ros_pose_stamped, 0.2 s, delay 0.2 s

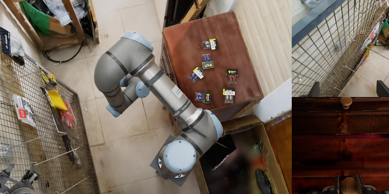R 261 -613 -114, -56 -62 -56, 74 -67 0, 29. L 374 143 613, 48 -2 -88, -2 -100 1, 87. Camera 42 -67 1764, 14 -20 -97, -83 -56 0
right_pose: {position: {x: 0.2610, y: -0.6130, z: -0.1142}, orientation: {x: 0.807, y: 0.357, z: -0.429, w: 0.192}}
right_gripper: {position: 0.0293}
left_pose: {position: {x: 0.3738, y: 0.1435, z: 0.6126}, orientation: {x: 0.969, y: -0.008, z: 0.249, w: 0.009}}
left_gripper: {position: 0.0871}

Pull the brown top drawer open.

right_pose: {position: {x: 0.2652, y: -0.6079, z: -0.1136}, orientation: {x: 0.806, y: 0.358, z: -0.430, w: 0.191}}
right_gripper: {position: 0.0288}
